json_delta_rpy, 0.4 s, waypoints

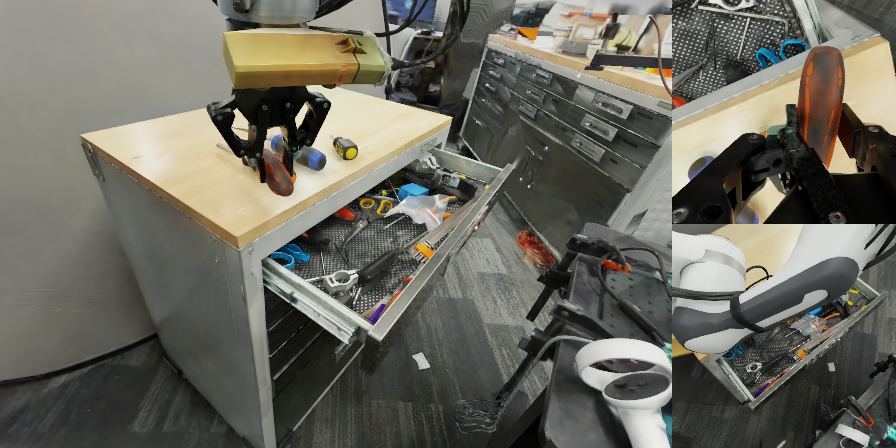R 583 356 63, 11 -9 -99, 40 92 -4, 28. Camera 293 609 253, 48 -66 -58, -77 -63 7

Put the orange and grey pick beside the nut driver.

{"arm": {"position": {"x": 51.5, "y": 15.1, "z": -12.0}, "rotation": {"roll": 2.4, "pitch": 0.9, "yaw": 21.4}, "grip": 0.00}}
